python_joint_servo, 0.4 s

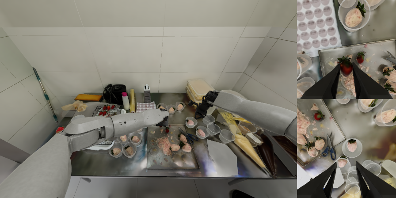R joints -73 -52 90 76 -28 -47 53, 675 -315 170, 9 15 -98, 86 -51 0, 51. L joints 65 22 -93 -79 126 27 -58, 649 -36 92, 35 -5 -94, -14 -99 1, 32. Torso joints -176. Base. Camera 151 61 780, 77 1 -64, 1 -100 0
right.servo_j([-1.276, -0.913, 1.578, 1.335, -0.484, -0.828, 0.928])
right.gripper.move(0.051)
left.servo_j([1.143, 0.388, -1.621, -1.375, 2.192, 0.474, -1.016])
left.gripper.move(0.032)
torso.move(-0.176)
base.move(0.000, 0.000, 0.000)

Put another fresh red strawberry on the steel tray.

right.gripper.move(0.052)
left.servo_j([1.077, 0.360, -1.604, -1.314, 2.131, 0.474, -0.989])
